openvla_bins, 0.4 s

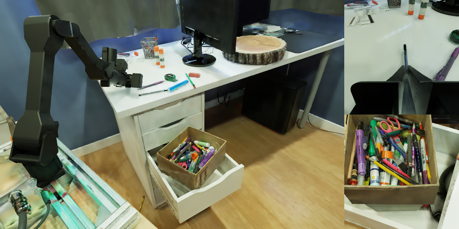R -200 -149 978, 27 1 96, 96 9 -27, 3. Camera 432, -8 -83 -56

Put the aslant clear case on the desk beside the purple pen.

128 133 131 128 128 128 0
